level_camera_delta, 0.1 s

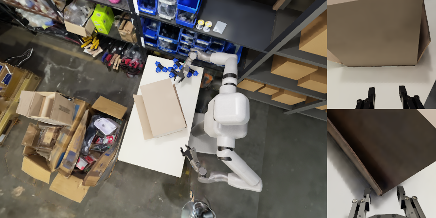R 130 1401 598, -49 56 -67, -87 -34 36, 42. L 173 1380 0, -42 54 73, 90 16 40, 39. Camera 1588, 0 97 23, 100 0 0

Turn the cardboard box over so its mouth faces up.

R497502502503495500496 L505504514499501500495
